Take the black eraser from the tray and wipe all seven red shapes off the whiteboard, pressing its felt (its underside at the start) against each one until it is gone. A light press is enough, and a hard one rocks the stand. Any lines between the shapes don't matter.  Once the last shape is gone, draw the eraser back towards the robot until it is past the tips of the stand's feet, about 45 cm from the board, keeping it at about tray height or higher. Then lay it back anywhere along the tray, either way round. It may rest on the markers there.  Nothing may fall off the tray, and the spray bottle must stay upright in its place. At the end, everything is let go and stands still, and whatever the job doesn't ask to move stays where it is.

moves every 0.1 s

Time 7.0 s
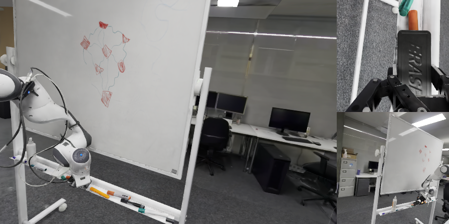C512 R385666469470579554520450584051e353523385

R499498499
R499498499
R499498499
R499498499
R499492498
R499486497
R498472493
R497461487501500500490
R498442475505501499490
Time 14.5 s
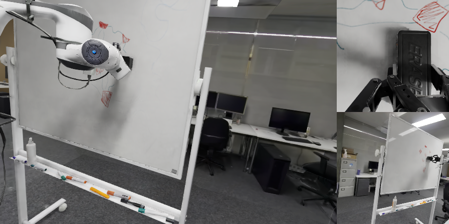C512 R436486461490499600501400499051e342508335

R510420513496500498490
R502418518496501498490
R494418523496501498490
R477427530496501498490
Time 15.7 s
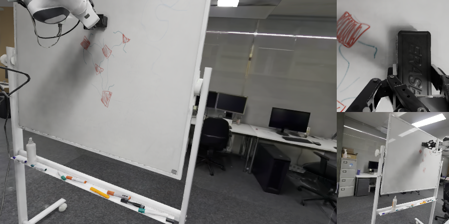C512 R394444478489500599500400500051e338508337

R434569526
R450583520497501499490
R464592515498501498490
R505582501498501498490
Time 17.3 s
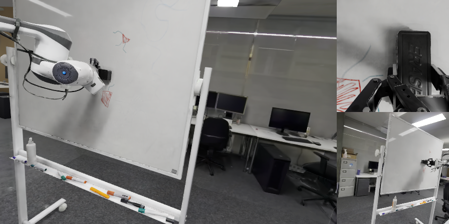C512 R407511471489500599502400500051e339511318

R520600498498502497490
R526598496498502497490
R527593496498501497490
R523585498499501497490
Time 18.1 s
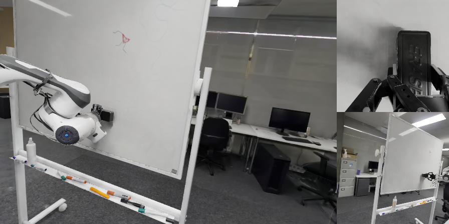C512 R415561461491505599502400505051e344511322

R488510459503499497490
R490496478503499497490
R492494491502499497490
R496497496500499497490
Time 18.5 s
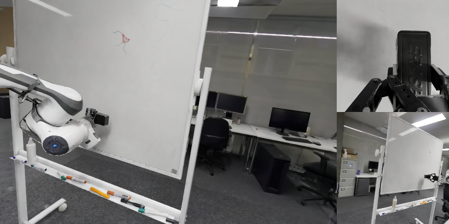C512 R413561453491502600502400502051e342513314

R499500498499499497490
hold
hold
R502500499
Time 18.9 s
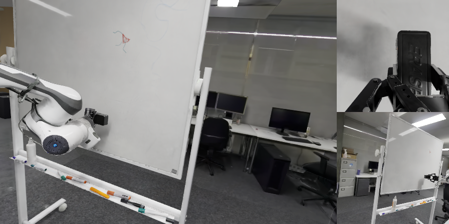C512 R412562453490502599500400502051e341513313

R503499499
R503499499
R503499499
R502500500
hold
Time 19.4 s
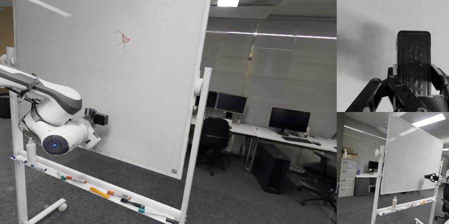C512 R413561453490502599499400502051e341513313

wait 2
R504486498
R507472496
R512449492
R515432489
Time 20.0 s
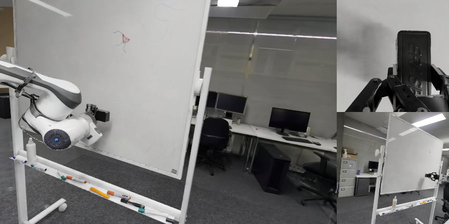C512 R415554451490503599498400502051e340514311

R516422488
R516419488
R515420490
R515422493
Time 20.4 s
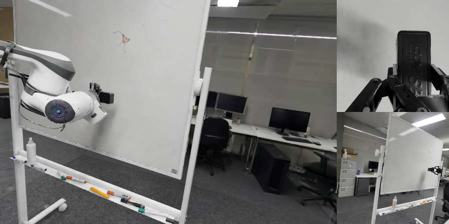C512 R421530446491501600498400501051e337515306

R515424496
R515424498
R514425500
R514425502498498502490
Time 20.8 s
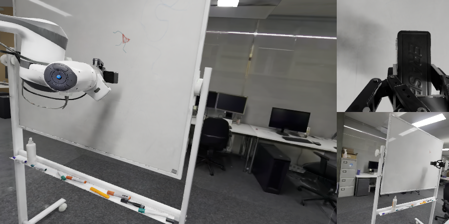C512 R425505442492500600498400500051e336515307

R516426507497498502490
R517428512497498502490
R516436520496498502490
R516444525496498502490
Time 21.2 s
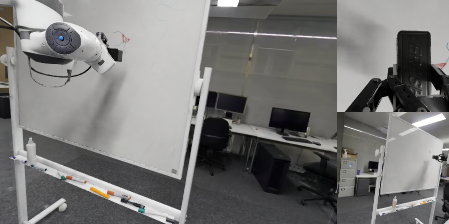C512 R429482440493498600498400498051e338513312

R517461539495498502490
R519474552495497501490
R519486561496497501490
R519492566496497501490
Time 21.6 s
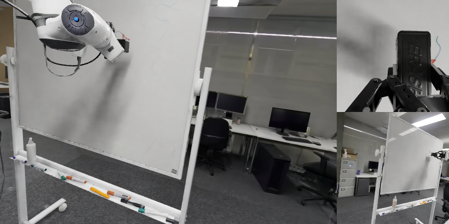C512 R434473449493500600498400500051e342510323

R516493560497497502490
R513492552498497502490
R509487540498497501490
R505484530499497501490
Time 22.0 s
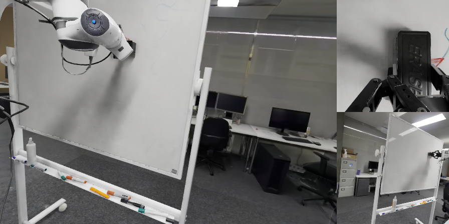C512 R438471459493501600498400501051e346509335

R502477523499497501490
R500472519499497502490
R499467518499498502490
R498465519498497502490
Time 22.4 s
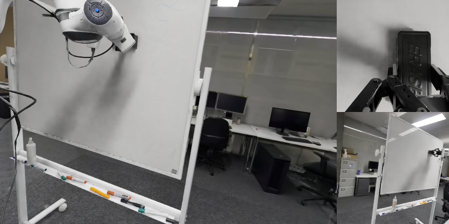C512 R439462460493500600498400500051e348509341

R497465519498497502490
R498465517497497501490
R487471485497498501490
R475477453496498501490
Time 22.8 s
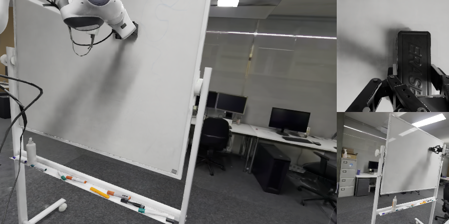C512 R439450458493500600498400500051e350509345

R475488457497498501490
R476494468498496502490
R479504489499495503490
R485514507498495503490
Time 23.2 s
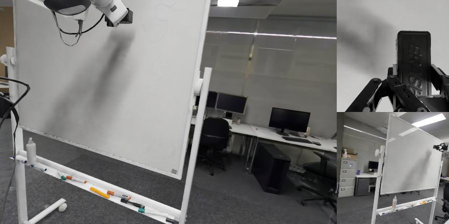C512 R435444444494500600497400500051e348509336

R488517516497495503490
R490515517497496503490
R493510513498497502490
R496505506
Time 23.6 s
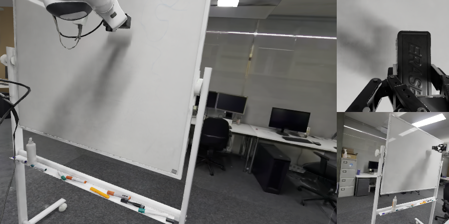C512 R433448448491502600499400502051e347509336

hold
R501499498
R501498498
R501498498
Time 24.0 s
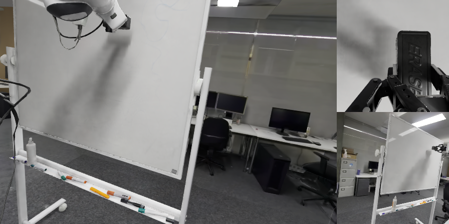C512 R432449448490502600500400502051e347509336

R501498499
R500498500
R500497500
R500497501
R500497501
R500498501
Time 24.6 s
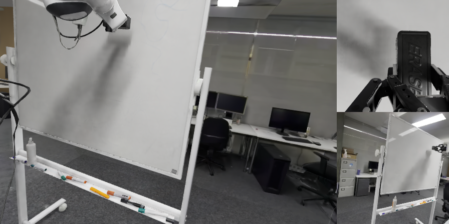C512 R432448448491502600500400502051e347509336

hold
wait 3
R505512493497500501490
R510524484494500501490
R517546469490499503490
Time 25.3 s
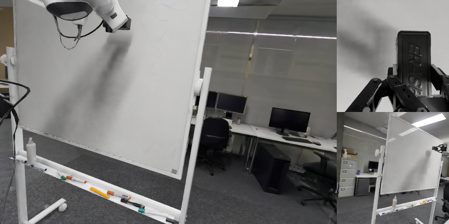C512 R434451446490505599500400505051e347509336

R521564456486499504490
R520577447484499505490
R514581443484498506490
R506582442485497506490
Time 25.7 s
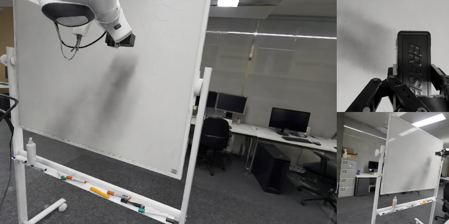C512 R442471433491521597505402522051e347509332

R501582443486497505490
R496583444486496505490
R492584445486496504490
R489584446486495504490
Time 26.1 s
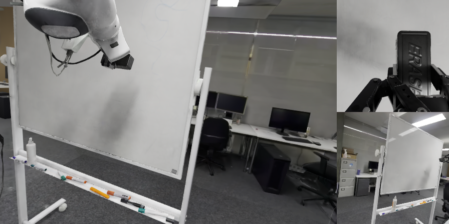C512 R445494416489536592512408538051e344510325

R486583446486495504490
R483583447486495504490
R481583447486495504490
R477582448486495503490
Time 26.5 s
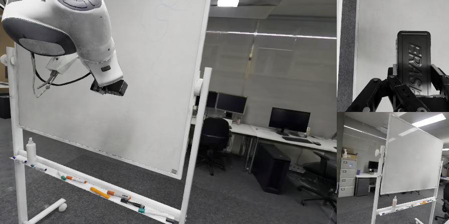C512 R445517399485551585517417553051e340511320

R475582449486495503490
R472581450486495503490
R470580451486494503490
R468580451486494503490
